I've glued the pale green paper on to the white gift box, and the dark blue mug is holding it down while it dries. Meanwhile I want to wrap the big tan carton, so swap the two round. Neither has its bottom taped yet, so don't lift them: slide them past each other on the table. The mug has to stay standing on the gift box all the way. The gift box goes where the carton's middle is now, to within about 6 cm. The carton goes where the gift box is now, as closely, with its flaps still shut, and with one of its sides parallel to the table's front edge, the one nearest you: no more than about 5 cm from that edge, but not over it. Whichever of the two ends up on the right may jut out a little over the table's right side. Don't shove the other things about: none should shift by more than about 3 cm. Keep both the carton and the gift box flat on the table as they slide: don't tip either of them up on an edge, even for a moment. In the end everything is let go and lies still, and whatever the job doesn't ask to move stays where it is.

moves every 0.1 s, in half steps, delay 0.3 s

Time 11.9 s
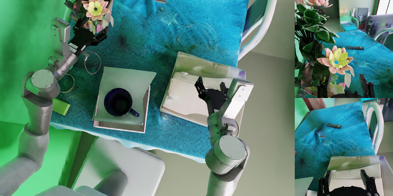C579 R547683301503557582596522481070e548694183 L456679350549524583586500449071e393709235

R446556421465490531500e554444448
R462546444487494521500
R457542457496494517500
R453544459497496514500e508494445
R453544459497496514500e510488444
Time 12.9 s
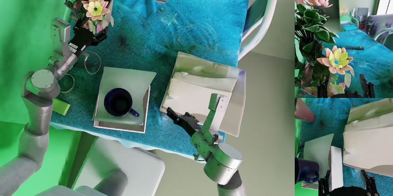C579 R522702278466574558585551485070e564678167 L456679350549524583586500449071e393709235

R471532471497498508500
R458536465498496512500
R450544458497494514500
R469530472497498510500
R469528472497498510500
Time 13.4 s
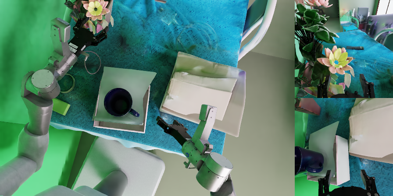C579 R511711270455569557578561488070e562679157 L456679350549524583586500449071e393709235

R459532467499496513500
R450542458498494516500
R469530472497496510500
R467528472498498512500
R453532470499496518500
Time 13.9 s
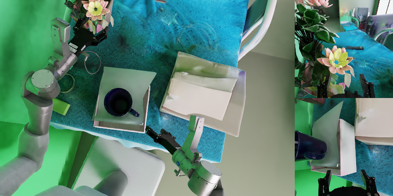C579 R500719262445564554571570491070e559681150 L456679350549524583586500449071e393709235

R449538465497494519500
R447534476498498512500
R439532484500500506500
R428524493502502504500
R426516500503504501500
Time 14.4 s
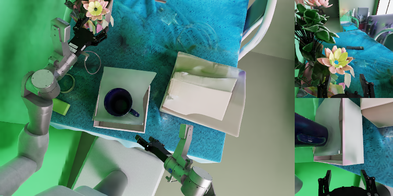C579 R490727256437558552564577492070e555683145 L456679350549524583586500449071e393709235

R451506501
R458502504
R460504512502502499500
R458502513e463532509
R471500508502502499500e471522503
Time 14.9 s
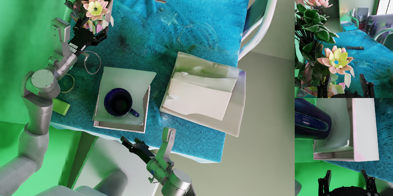C579 R477731255438557554563577492070e548690145 L456679350549524583586500449071e393709235

R478502505
R476502504
R478502505
R483502507502502499500
R485502506
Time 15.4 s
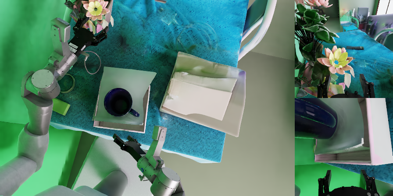C579 R470732257439556556564577492070e542695147 L456679350549524583586500449071e393709235

R482500503
R484502504
R489502505502502499500
R494500502
R496500500
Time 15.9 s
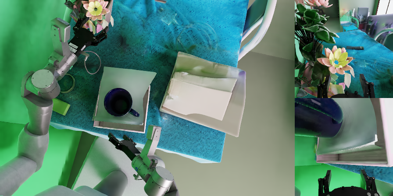C579 R466732258440556557564576492070e539698148 L456679350549524583586500449071e393709235

hold
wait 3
R501500513
R502502525
R498500533501502502500
R495500536499506503500
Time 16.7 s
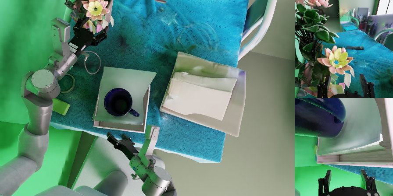C579 R465732260441556558564576492070e538699149 L456679350549524583586500449071e393709235

R491500542499510503500
R490498549501512502500
R488498550500512500500
R491496551498514501500
R493496551499514503500
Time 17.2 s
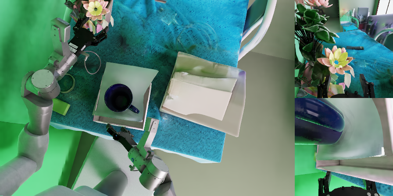C579 R463733268443556560563577488070e533703155 L456679350549524583586500449071e393709235

R495496552501512502500
R497498551500512500500
R498498553502514499500
R498498553501516497500
R499498550500516496500e455510532
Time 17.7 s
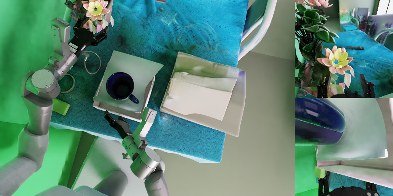C579 R461733280450556565560577480070e525707163 L456679350549524583586500449071e393709235

R499496530501510497500e468506517
R504496526502508499500
R510500530501508497500
R510500530500506496500
R508500519
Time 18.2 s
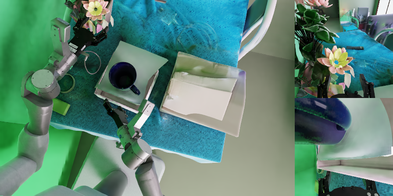C579 R461733291459557571559576474070e517710171 L456679350549524583586500449071e393709235

R509498516
R509500516501502497500
R509500518
R509498518
R511498517501502497500
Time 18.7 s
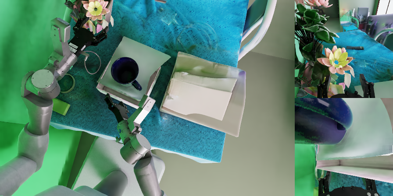C579 R462733296462558572561575472070e515710174 L456679350549524583586500449071e393709235

R511498517
R509498511e512496513
R507498506e512496508
R505500502
R504502500
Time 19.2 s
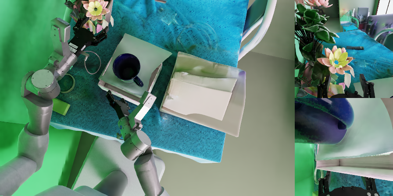C579 R464733299464558573561574472070e515709177 L456679350549524583586500449071e393709235

R504502500
R504500500
hold
hold
hold
hold
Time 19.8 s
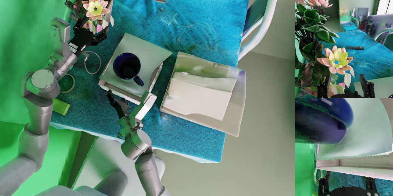C579 R464733299464558573561574472070e517709178 L456679350549524583586500449071e393709235

hold
R508500519499502498500
R516500534500502496500
R521500546501502493500
R520500548501504493500
R518498549501504493500
R517498547501504493500
R512498530e515490531
R511500526500502496500e518488527
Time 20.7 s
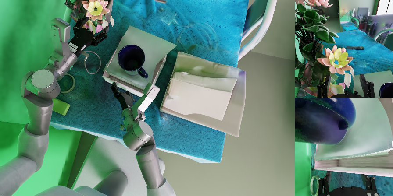C579 R469733308469559574564571470070e517708185 L456679350549524583586500449071e393709235

R512504525501500493500
R512502525501502493500
R505500517
R503500514500500496500
R505502511
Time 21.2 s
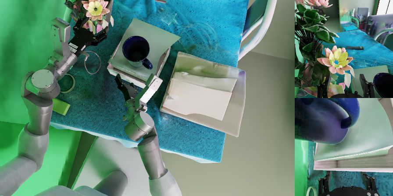C579 R473733316474560575567568469070e519705192 L456679350549524583586500449071e393709235

R505502511500498496500e519490516
R505502511e522488517
R509502511502498495500
R509502511
R505504507
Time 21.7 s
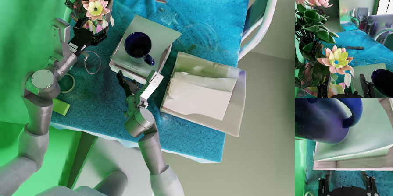C579 R475733320476561576569566470070e520704195 L456679350549524583586500449071e393709235

hold
hold
hold
hold
hold
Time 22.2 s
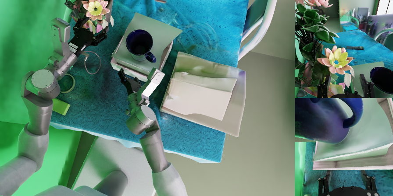C579 R477733321477560576570565470070e522703197 L456679350549524583586500449071e393709235

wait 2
R502500504501500497500
R506500508500500496500
R506500508
R506498510501500497500
R509500511
R506500510501500497500e513490512
R508498510500500496500e513490512
R511500511
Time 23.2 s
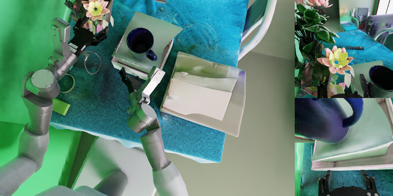C579 R478734323478561576572563471070e523702199 L456679350549524583586500449071e393709235

R510500509501500497500
R508500510501500497500
R511500511502500495500
R508500510
R506500510
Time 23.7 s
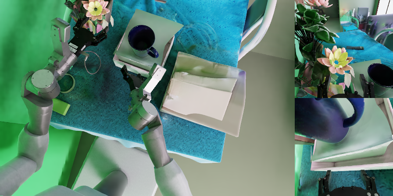C579 R480734325479561577574561471070e524700201 L456679350549524583586500449071e393709235

R509498511501500497500e513488512
R508498510e515488511
R510498509500498496500
R511500511
R511500511501500497500
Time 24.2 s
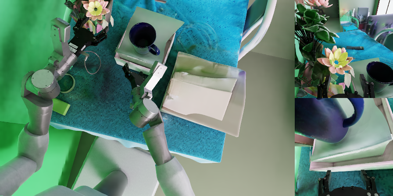C579 R482734328481561577575560472070e525699203 L456679350549524583586500449071e393709235

R508500510503500497500
R509500511
R508500510501500497500
R508500510
R507500512501498497500
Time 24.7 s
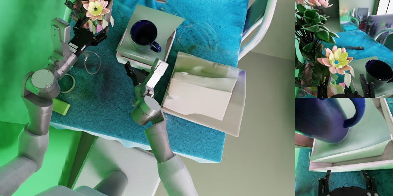C579 R484734330482560578577558474070e527697205 L456679350549524583586500449071e393709235

R506500510
R506498510502500495500
R506498510
R504498509e511488511
R506498510501498497500e513486512
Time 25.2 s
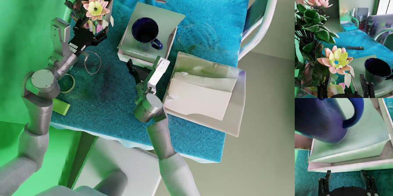C579 R486735333483560578579555475070e527695207 L456679350549524583586500449071e393709235

R512500513502498495500
R511500511
R504500505
hold
hold
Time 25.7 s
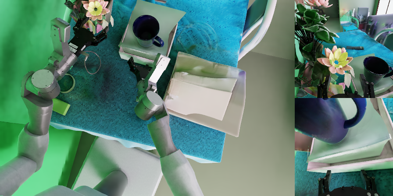C579 R487735335483560579581554476070e529694208 L456679350549524583586500449071e393709235

hold
R496480480501496497500 L497504488499498498500
R490462461502494495500 L495510478500494494500
R496452452503490490500 L494514470499492492500
R500446452502486488500 L494518464497492493500
R503458466503488490500 L497514471498494494500e491504467
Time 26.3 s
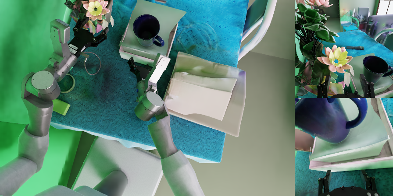C579 R487732333484559579582552478070e530693208 L455680349549524584587499450071e393709233

R512452476504486488500 L503518471497494493500e486504467
R521442476503484481500 L508524467500494494500
R523442482506486482500 L511526468498496494500
R525442481507484484500 L517528473496500502500
R529442475503482481500e536480487 L524526479499504507500
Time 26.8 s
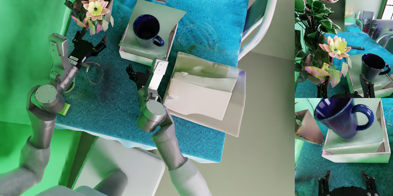C579 R488720324481560578590543489070e539692203 L454683342544522587590492457071e393711224

R530442479504484483500e530482490 L525524483499506509500e469498508
R539450480507484484500 L524528486497506510500e469496515
R553458476506484482500 L529530486498506512500
R556464479504486483500 L530528488499504509500
R559474480505482481500 L533532486500504511500
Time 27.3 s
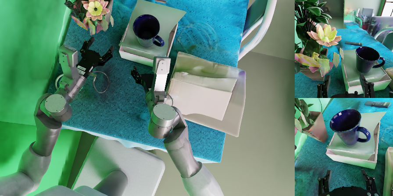C579 R495705318478560577596527507070e549685200 L459691336545525586589495455071e391711219

R569484478507480475500 L539536484498506512500
R550496484503488481500 L528524489499506507500e489498515
R547500483501490487500 L522518491500504506500e489498515
R556500479503484486500 L525520492501504508500
R580500478503486481500 L531528487499506507500
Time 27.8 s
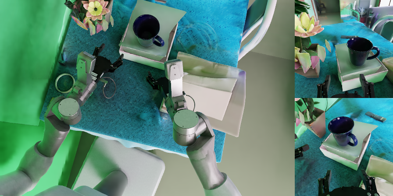C579 R509699314476560577597512521070e560676193 L467698332546530584588502452071e390711220

R550504486502494488500 L517516493
R549504487502494488500 L517516493500502506500
R557504481500486485500 L523520493499502509500
R580502478501486482500 L531528487497504508500
R551500488503492490500 L520514492e497498514
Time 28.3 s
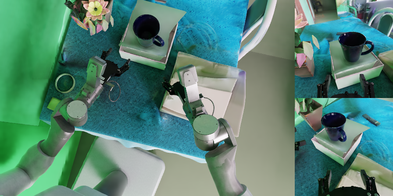C579 R521698310475560576595499532070e568668185 L472703330547532582586506449071e389711223

R550502486502494488500 L519516492500504504500e493498516
R559502480502486484500 L524520495501506508500
R577502477502486484500 L529526490499506509500
R550502486501494491500e504492479 L517516493500502506500
R550504486500494489500e503494481 L516514496500502504500
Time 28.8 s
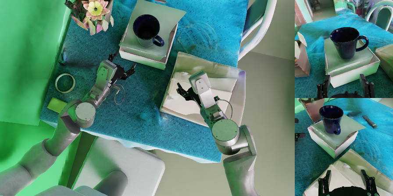C579 R536698305473561574588485545070e572660178 L478708328547536580583511446071e389711225

R557504481503486486500 L519516494498504505500
R578502479504486483500 L523518493498504505500
R550502486501494491500 L516510496
R550502486501494491500 L514512497498500501500
R559502480503486486500 L516514498495500498500e505498511
